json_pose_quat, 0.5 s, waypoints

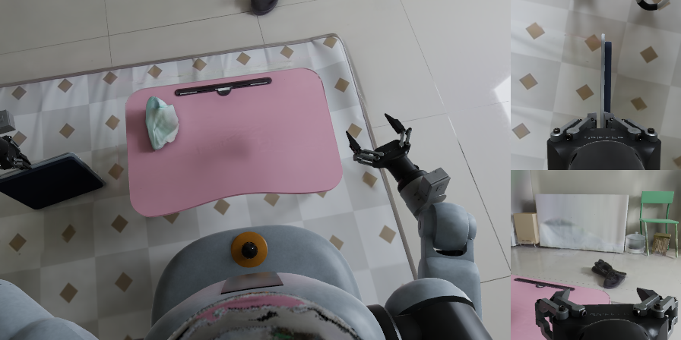R 423 -318 194, 93 27 -25, 29 -96 3, 102. L 515 576 -1, -2 -1 -100, -98 -22 3, 12. Camera 83 -4 1015, 30 -5 -95, -15 -99 0
{"right": {"position": [0.423, -0.318, 0.194], "rotation": [0.077, -0.782, -0.122, -0.606], "gripper": 0.102}, "left": {"position": [0.515, 0.576, -0.001], "rotation": [0.011, 0.781, -0.624, -0.007], "gripper": 0.012}}

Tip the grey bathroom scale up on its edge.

{"left": {"position": [0.519, 0.575, 0.005], "rotation": [0.006, 0.779, -0.627, -0.002], "gripper": 0.011}}
